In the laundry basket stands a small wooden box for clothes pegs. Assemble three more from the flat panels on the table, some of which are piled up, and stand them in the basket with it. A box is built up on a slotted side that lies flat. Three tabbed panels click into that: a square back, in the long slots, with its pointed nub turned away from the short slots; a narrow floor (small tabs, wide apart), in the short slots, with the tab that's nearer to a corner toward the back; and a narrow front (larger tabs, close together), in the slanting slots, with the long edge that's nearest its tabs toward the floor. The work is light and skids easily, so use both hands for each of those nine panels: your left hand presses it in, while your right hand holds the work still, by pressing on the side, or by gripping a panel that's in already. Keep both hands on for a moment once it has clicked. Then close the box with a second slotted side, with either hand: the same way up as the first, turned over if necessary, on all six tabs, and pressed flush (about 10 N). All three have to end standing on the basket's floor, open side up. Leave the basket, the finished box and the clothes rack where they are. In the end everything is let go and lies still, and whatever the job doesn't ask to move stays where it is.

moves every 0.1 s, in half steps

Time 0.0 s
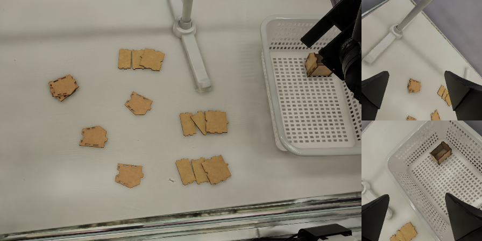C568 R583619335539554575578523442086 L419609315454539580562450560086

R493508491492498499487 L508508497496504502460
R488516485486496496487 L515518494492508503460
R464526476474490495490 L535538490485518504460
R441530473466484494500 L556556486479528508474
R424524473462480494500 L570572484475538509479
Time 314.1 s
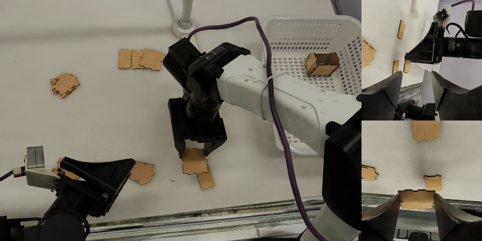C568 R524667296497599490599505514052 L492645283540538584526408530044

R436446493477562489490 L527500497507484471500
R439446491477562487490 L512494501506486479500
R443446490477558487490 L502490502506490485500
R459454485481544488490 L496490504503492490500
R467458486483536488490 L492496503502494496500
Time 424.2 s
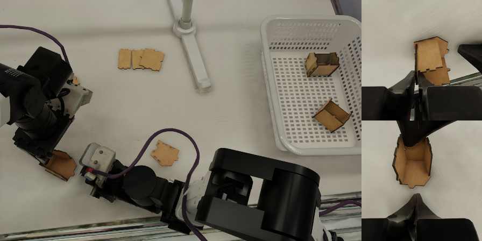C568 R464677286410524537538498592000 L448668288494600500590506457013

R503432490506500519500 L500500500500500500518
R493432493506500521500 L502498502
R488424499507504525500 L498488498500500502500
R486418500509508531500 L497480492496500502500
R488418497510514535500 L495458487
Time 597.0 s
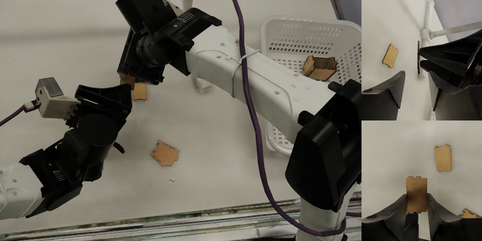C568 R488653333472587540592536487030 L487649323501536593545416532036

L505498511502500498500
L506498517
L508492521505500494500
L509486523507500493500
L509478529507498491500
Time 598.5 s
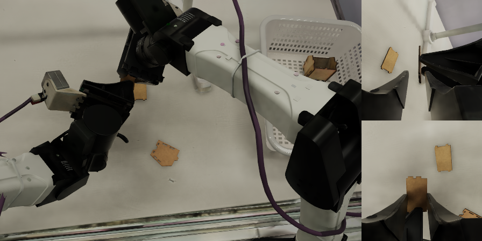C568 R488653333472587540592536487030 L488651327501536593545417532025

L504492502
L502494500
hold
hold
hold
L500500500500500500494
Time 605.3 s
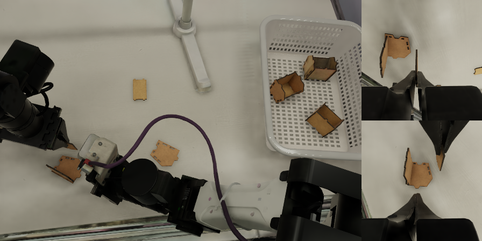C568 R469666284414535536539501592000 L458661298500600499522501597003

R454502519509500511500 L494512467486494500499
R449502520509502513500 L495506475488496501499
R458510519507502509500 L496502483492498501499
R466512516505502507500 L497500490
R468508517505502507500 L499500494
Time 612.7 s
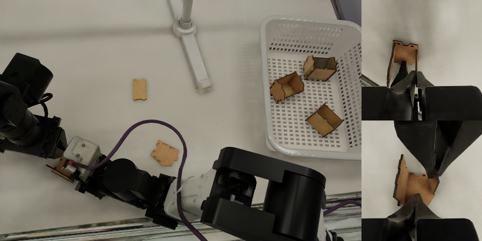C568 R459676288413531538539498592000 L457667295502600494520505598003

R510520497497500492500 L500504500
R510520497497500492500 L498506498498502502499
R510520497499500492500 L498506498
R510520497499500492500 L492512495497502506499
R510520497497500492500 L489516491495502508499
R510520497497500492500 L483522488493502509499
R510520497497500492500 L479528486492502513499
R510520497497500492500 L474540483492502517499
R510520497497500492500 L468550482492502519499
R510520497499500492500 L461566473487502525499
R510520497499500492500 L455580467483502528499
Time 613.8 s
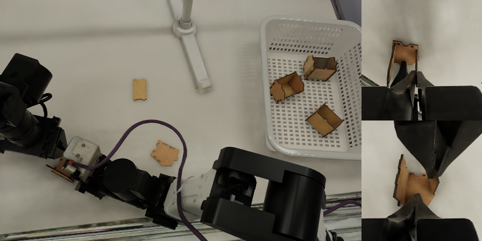C568 R459676288413531538539498592000 L457667295502600495519505598002

R510520497497500492500 L454580465483502528499
R510518497497500492500 L452584460481502530499
R510518497497500492500 L452584460481502530499
R510520497497500492500 L452580460483502530499
R510520497497500492500 L452578458481502530499
R510518497499500492500 L453578456479502528499
R510520497499500492500 L460564459481502524499
R510518497497500492500 L468548460482502520499
R510518497497500494500 L475534471486502517499
R510518497497500494500 L482518482493502511499
R510520497497500492500 L483514486493502511499
R510518497499500492500 L484518484493502511499
R510518497499500492500 L484520484492502513499
R510518497497500492500 L482520484492502513499
R510520497497500492500 L482520484492502513499
R510518497497500494500 L481520486492502513499
R510518497497500492500 L481520486492502513499
R510518497499500492500 L482520484492502513499
R510520497499500492500 L481520486493502511499
R510520497499500492500 L481520486492502513499
R510518497497500494500 L482520484492502513499
R510518497497500494500 L482520484492502513499
R510518497497500492500 L482520484492502513499
R510520497499500492500 L481520486492502513499
R510518497499500492500 L482520484492502513499
R504508498498500496500 L485518486493502509499
R500498500500500502500 L489514489493502507499
L489514489493502507499
R496490502502500504500 L493512491495502508499
R494484503501500506500 L495508493495502506499
R492478503503500508500 L497506494498502504499
R489474505503500510500 L496504496
R485468504505500511500 L498502498
R485468504505500513500
R483464506505500513500 L500500500500502502499
R481458506504500515500 L502498502
R481460506504500515500
R481460506504500515500
R481460506504500515500
R481460506504500515500
R481460506504500515500
R483462506505500513500
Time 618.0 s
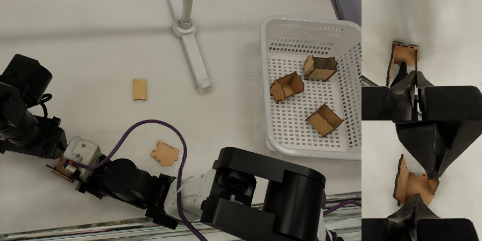C568 R459676288412530538539499592000 L457668295503600494519505598002

R483462506505500513500
R483464506505500513500
R483464506505500513500
R483464506505500513500
R483466506505500513500
R485466504505500513500
R485468504505500513500
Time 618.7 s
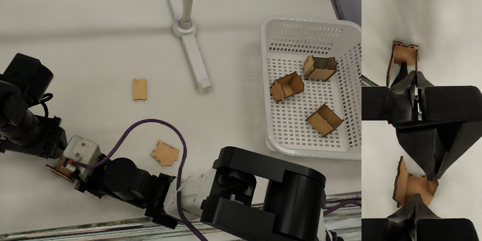C568 R458676288412530538539499592000 L457668295502600494519506598002

R488470503503500510500
R488472503503500510500
R490476501503500508500
R494482501501500506500
R498488500
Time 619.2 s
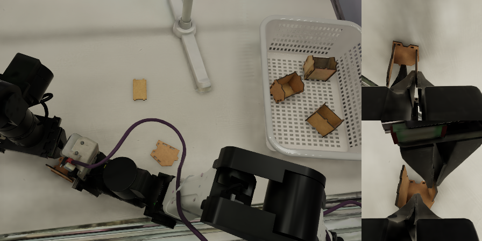C568 R457673289411526538539499592000 L457668295502600494519506598002

R500494498
R500494498
R500496498
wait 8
R502498500
R504500498500500498500
R513494495498500496500
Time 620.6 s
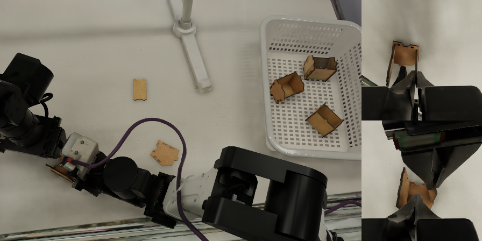C568 R456672289411525538539499592000 L457668295502600494519506598002

R521488490499500494500
R536474486497500492500
R546464481497500490500
R553460478497500490500 L500500500500500498521
R553460474495500487500 L500500500500500498521
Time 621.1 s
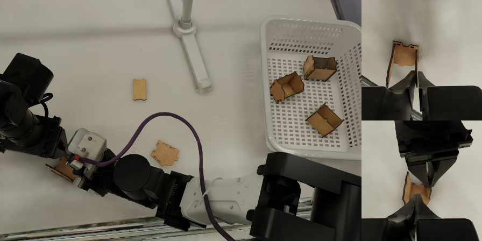C568 R462660287411523538539499592000 L457668295502600494519506598013

R555474476490502485500 L500500500500500498518
R555490476484502480500
R553518492473508475500 L497492492496500500500
R553540508465512470500 L496486483494500501500
R552564536456520465500 L496464483494502501500
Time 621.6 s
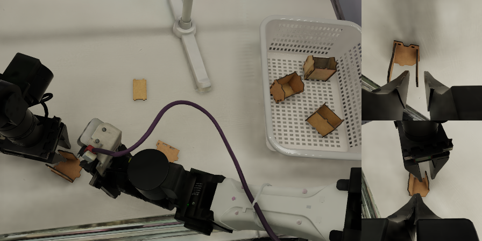C568 R470651286413530539542505590000 L457667295502600493519507598022

R548568560452524462500 L496444481494502501500
R540556571450530464540 L499430492498510498500
R537552569449530466540 L501428494502518496500
R539564561450530464540 L501446494505532494500
R544582557448532460516 L501462492507542493500
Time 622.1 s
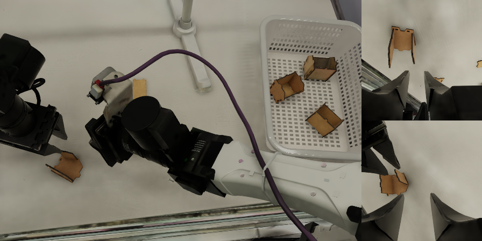C568 R476652301426550545561519577045 L458656296502600498528502596022

R548592556447534456512 L501480488507550493500
R550588554449534456505 L501488488509554493500
R550578554450536458500 L501490492511556491500
R554572554452538458500 L501492492511558491500
R554570554455540457500 L500496496513558491500
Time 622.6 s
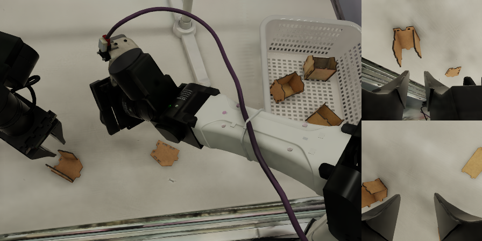C568 R481657315446572545579523557053 L457653294504600501556497583022

R558568555457542455500 L502498498515560492500
R562568553459544453500 L502500498517560492500
R568568554461546451500 L502502496517560492500
R573566550464546448500 L502504496517558492500
R575566549466546446500 L502506496517558494500
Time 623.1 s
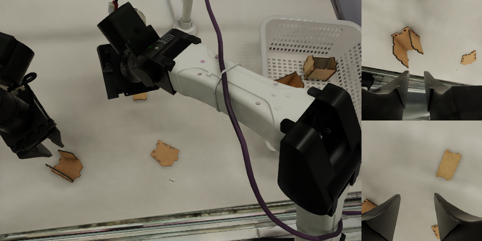C568 R485659330470586541593517532053 L457652292508599508580489559022

R571564550470544448500 L502506496519558494500
R566562554473544451500 L502506496521558494500
R561560531478532459500 L504506498515544494500
R550564524484526466500 L506506499515542494500
R541568513487520472500 L506506501515540496500
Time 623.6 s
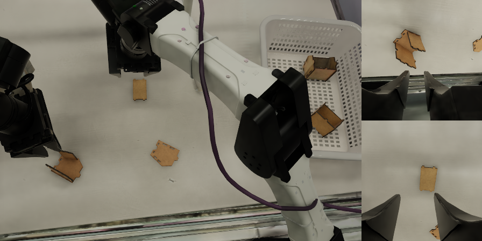C568 R489662341489592538599506513053 L456652291512598513592484535022

R524562523492516479500 L506506501515538496500
R522568519492512481500 L506504499519544496500
R529574507490510481500 L508504501519546496500
R534568498490508481500 L508506499517538496500
R533558494490506481500 L510506501517542496500
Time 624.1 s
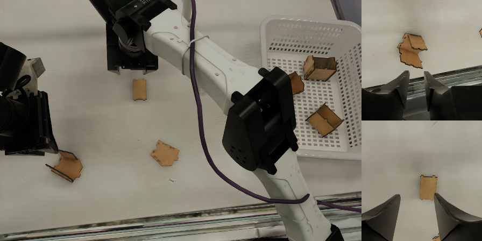C568 R488666344493592538600504509053 L455652290514597519598483511022

R531556493490506481500 L510506499521548496500
R531556491490504481500 L512506499523556496500
R531556491490504481500 L514504500527560497500
R529552493492504483500 L514504502526560499500
R529550493492504483500 L514504502528560499500
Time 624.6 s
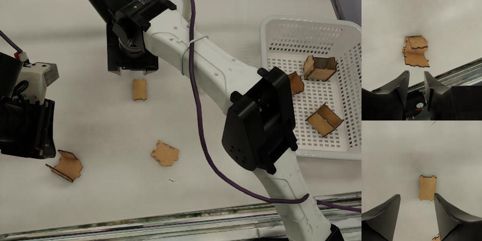C568 R488666344494592538600503508053 L454652289519595525598485484022

R529550493492504483500 L514504502528560499500
R527548493492504483500 L514504502530560499500
R523538493491504487500 L516504502530562501500
R515518494495502493500 L516504504530562501500
R506498499 L516502504532560504500
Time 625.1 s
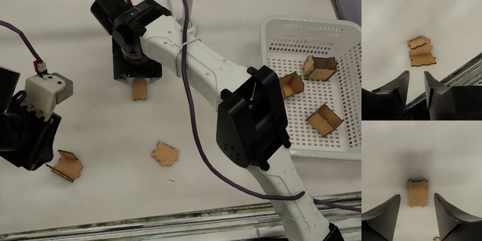C568 R492674343503594534600495507053 L452652288525591533586495449022

R500488502 L516504504532560504500
R496488502 L516502504532560504500
R496488502 L518502504532560504500
R494484501 L517502506534558504500
R494484501 L518504504534558504500
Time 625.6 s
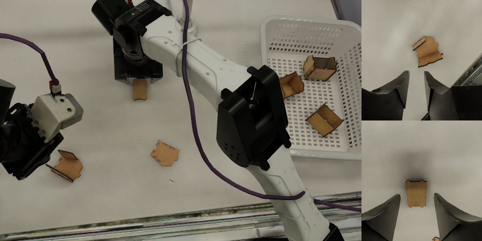C568 R493674343503594533600494507053 L451652287531587539565511425022

R494486501 L518502504536558504500
R494486501 L519502506536558506500
R494484503 L522502504536558506500
R494484503 L522502504534556506500
R494486503 L520502504530548503500
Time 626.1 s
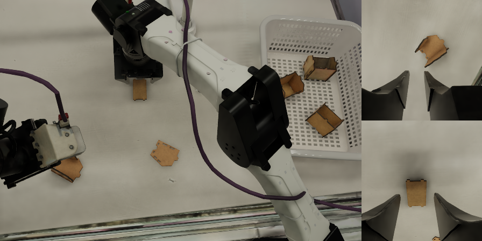C568 R493674343503594534600495506053 L450652287537581545540530413022

R496490502 L520502502528542503500
R496496502 L520504502520532500500
L520506502514524498500
L520506504509516495500
R498504498 L519506506505512494500
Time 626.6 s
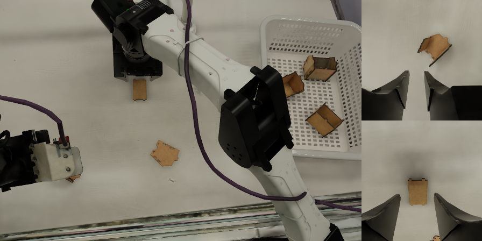C568 R492672343502594535600496506053 L450652287540578548527541413022

R498504498 L520506504503510492500
R498504498 L520506504503508492500
R500504498 L518506504501506492500
L512502503501504494500
L508498503
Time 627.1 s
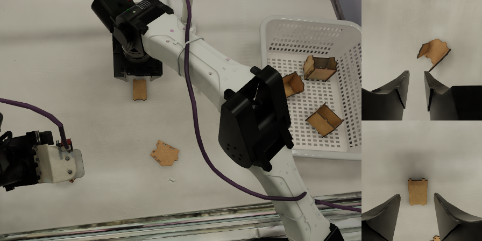C568 R492672343502594535600496506053 L452652287545576548525541412022

L504500502
hold
hold
L496502498
L496502498
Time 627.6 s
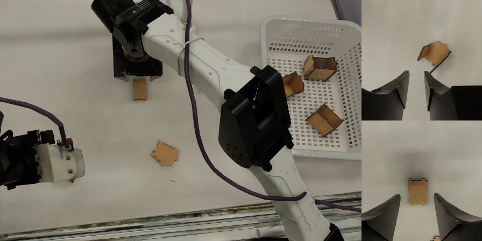C568 R492672343501594535600496506053 L453652288546575548524541412022

L496502498
L496502498
L496502498
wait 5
R498504504
R495506506502500502500
R495516508
R495526508
R498532504
R500534502500502500500
R500530500
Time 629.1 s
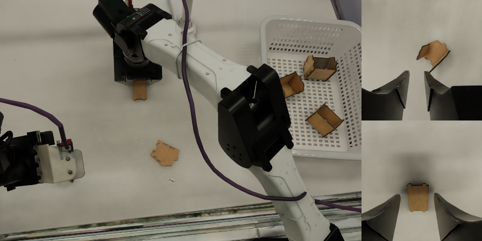C568 R492677343501594535600496507053 L453652287546575547524541412022

R500522502500502498500
R500516502
R500512502
R502512502500502498492
R502512500498502498492
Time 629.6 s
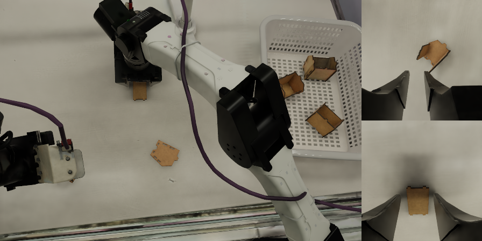C568 R492678343501594535600496506051 L452652287545575547524541412022

R504512500498502498490
R504510500498502498495
R502512500498502498494
R502512500
R502512500498500498494
